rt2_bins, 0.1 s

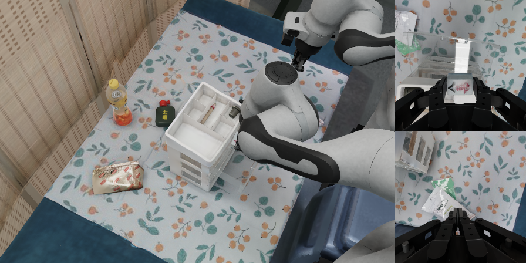R 324 -262 276, 16 3 -99, 16 -99 0, 2. L 382 25 270, 17 1 -98, -1 100 1, 41. Camera 264 610 1327, 20 -46 -87, -92 -39 0

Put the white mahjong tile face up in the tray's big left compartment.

0 128 128 128 128 128 128 255 128 128 128 128 128 128 252
